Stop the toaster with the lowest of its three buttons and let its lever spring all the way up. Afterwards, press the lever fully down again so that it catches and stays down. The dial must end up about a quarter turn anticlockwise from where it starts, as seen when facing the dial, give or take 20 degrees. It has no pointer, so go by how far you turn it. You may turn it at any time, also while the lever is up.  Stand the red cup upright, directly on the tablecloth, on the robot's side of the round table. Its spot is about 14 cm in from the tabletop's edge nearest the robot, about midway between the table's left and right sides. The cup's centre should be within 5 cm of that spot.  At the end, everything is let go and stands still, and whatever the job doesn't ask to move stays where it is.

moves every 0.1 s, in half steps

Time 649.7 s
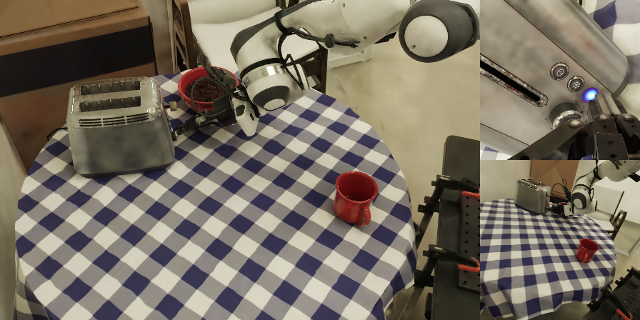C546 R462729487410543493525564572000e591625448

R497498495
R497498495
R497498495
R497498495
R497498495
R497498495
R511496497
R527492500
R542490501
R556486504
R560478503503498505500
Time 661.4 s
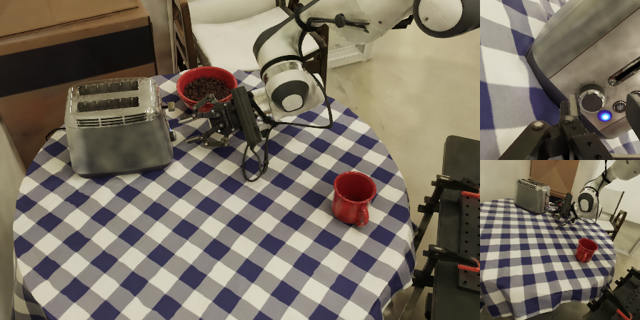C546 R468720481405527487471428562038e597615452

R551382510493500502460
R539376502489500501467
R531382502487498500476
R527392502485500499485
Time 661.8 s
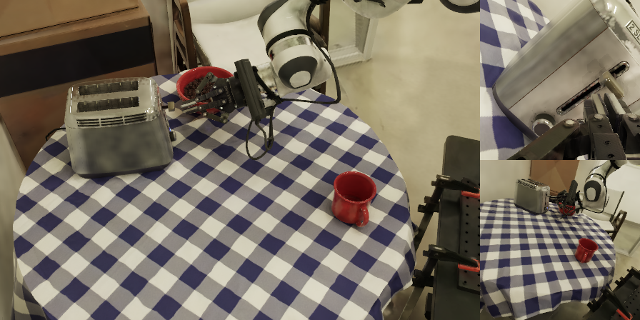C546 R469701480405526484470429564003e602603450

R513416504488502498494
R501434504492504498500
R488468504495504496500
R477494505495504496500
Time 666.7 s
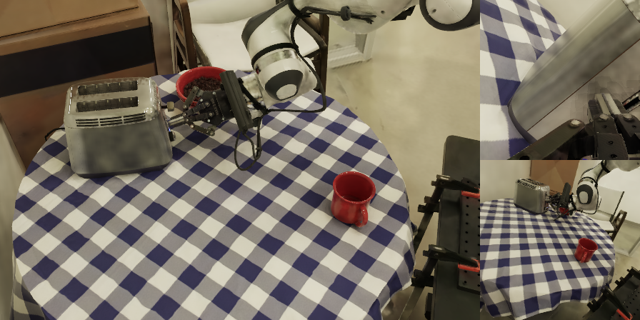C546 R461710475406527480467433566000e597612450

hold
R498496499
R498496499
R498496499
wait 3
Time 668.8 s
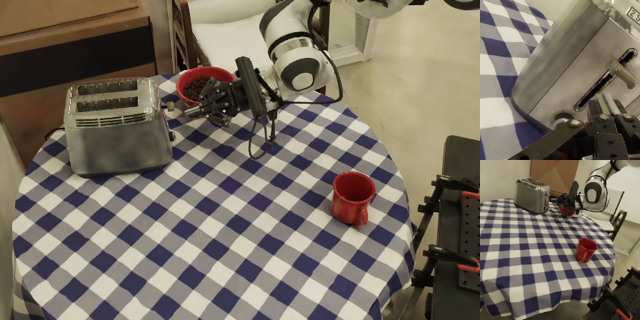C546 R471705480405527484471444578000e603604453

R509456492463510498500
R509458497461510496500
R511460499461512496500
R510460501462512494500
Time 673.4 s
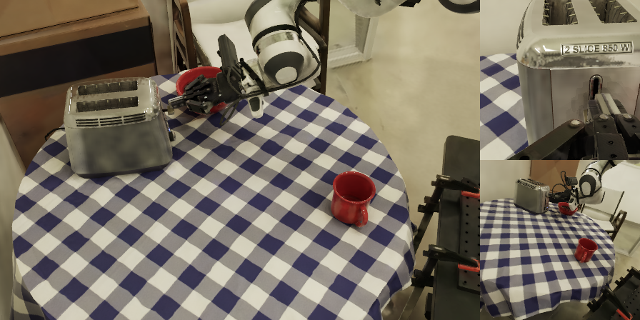C546 R462701481404527488489502599000e601607452

R495558503
R495548503
R497546503
R496542505505500504500
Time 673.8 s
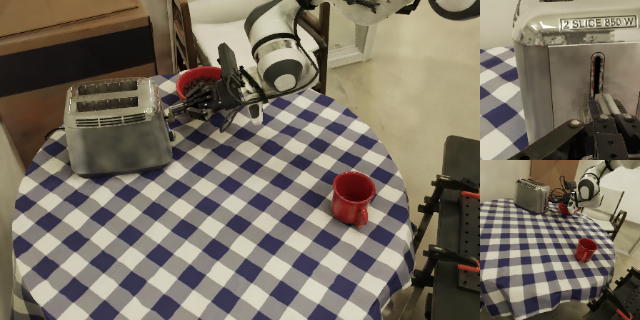C546 R462706481404527488489503599000e600610453

R496538505505500504500
R496536505505500504500
R496540505505500504500
R499544504
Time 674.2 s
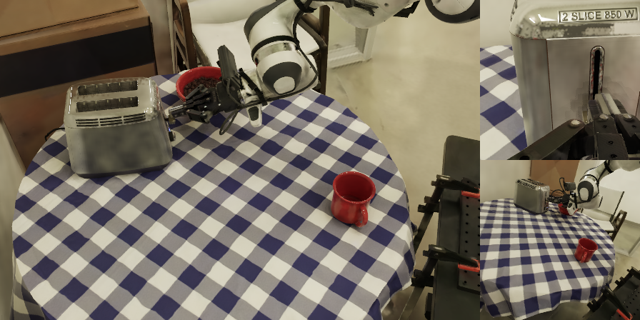C546 R461707481404526488488503599000e599612453

R499550504
R499548504
R501546504
R501542503
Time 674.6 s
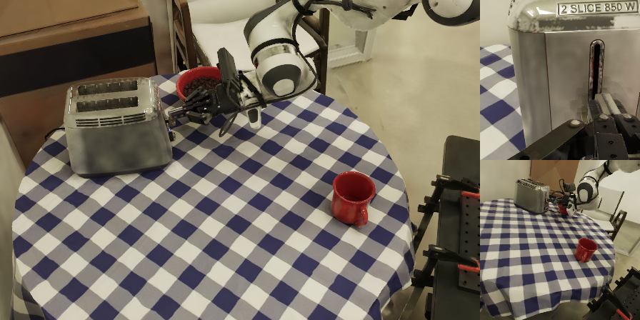C546 R461709481404526488488503599000e599613454

R501540503
R503538503
R503538503
R503536503
R503536503
R503538503
R503538503
R504538501
R504538501
R504536501
R504536501
R504542501
R502548501
R502554501
R502554501
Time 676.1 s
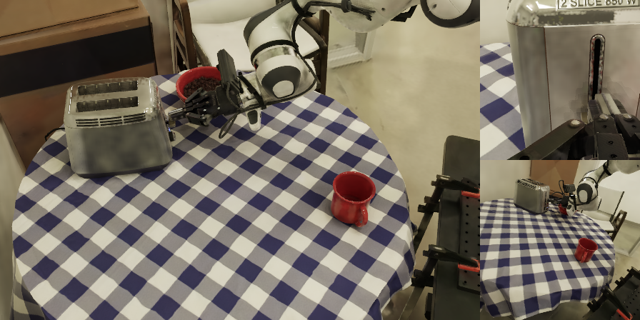C546 R461710481404526488488502599000e598614454

R502550501
R502544501
R502540501
R502536501
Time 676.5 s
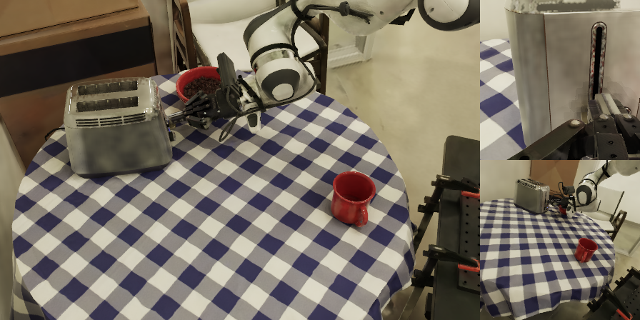C546 R461713481404526488488502599000e598616454

R502532501
R504522501
R506522500
R506522500
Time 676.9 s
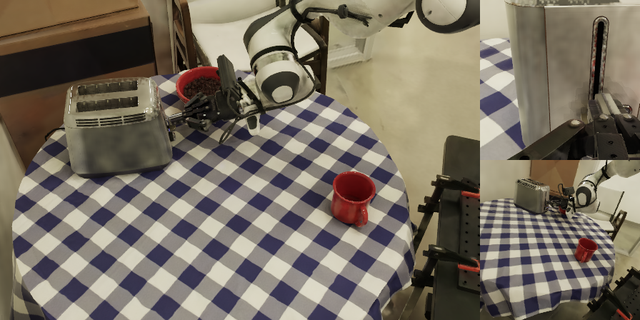C546 R460713481404525488487501599000e598617454

R506522500
R506522500
R506522500
R506522500
R506522500
R506522500
R506522500
R510498501
R515474501
R527456502501502498540
R537436502501502498540
R553430505501502498540
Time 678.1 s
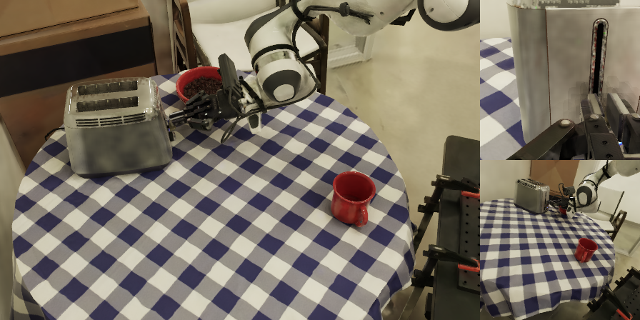C546 R462712481404525488487500599016e599615454

R561430505500502500540
R562436503500502500540
R558442498497502501540
R549446493499502504540
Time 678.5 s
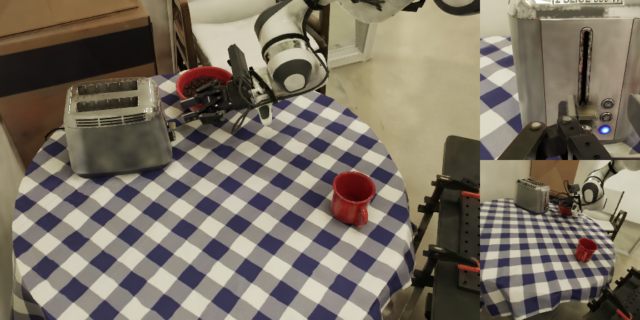C546 R468708484405528489488500599050e602609455

R542448488499500504540
R535450488498500506533
R533450490498500506525
R532450492500500506517
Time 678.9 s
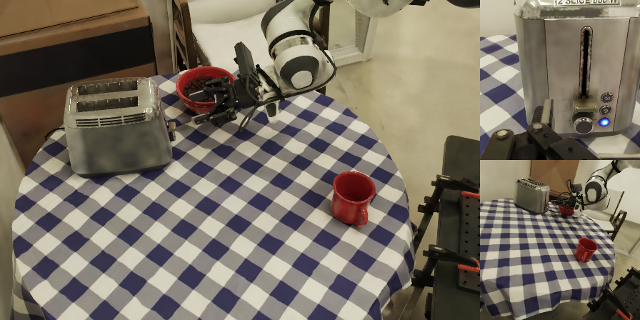C546 R472707483405528489488501599083e604605455

R532450492500500506508
R526452492500500506500
R520454492500500506500
R514456490500500506500
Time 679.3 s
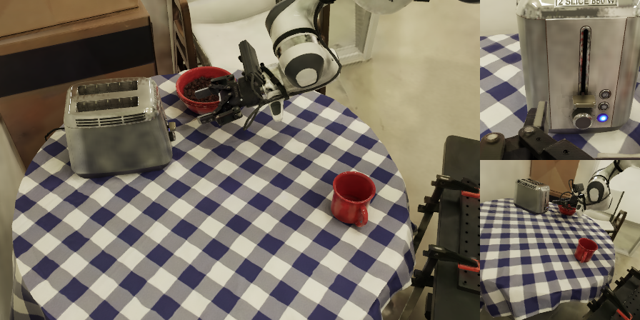C546 R474706484405528488488501599088e606603455

R511458491500500506500
R509458490500500506500
R509458490500500506500
R511464493
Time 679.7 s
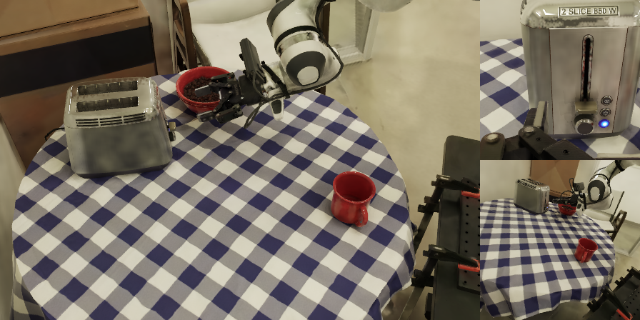C546 R474703483404527488488501599088e607602455

R509476497
R507488498
hold
R499504497
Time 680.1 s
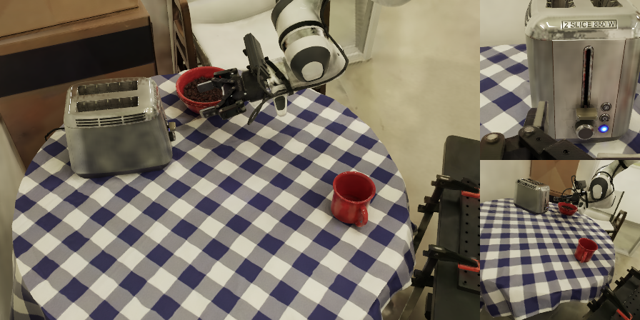C546 R476700482404526488488500599088e609599455

R496506499
R496504501
R495504503
R495504503
R495504503
R495504503
R495504503
R495504503
R495504503
R495502503
R495502503
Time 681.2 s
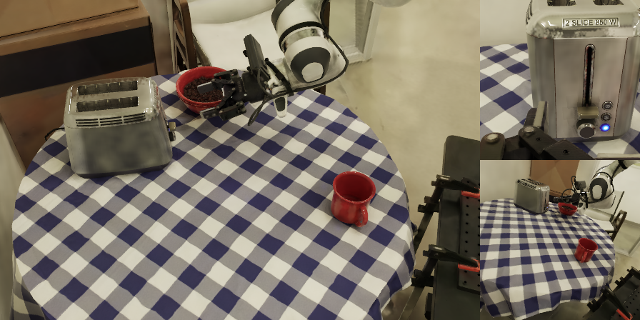C546 R476701482404526488488500599088e609599455

R495502503
hold
hold
hold
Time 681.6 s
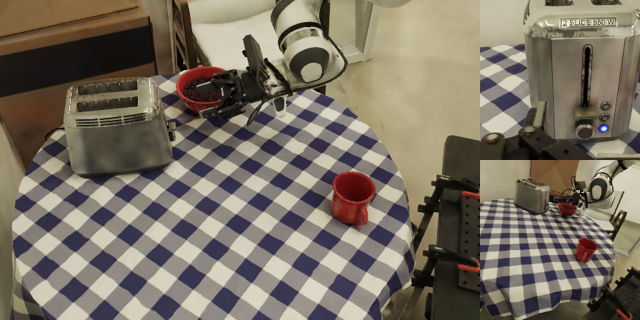C546 R475701483404526489488501599088e608600455

hold
hold
hold
hold
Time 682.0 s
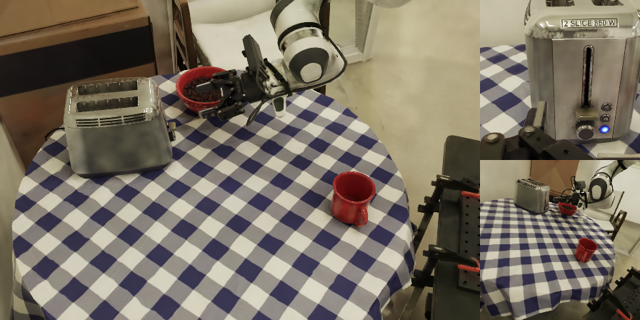C546 R475701482404526488488501599088e608600455

done
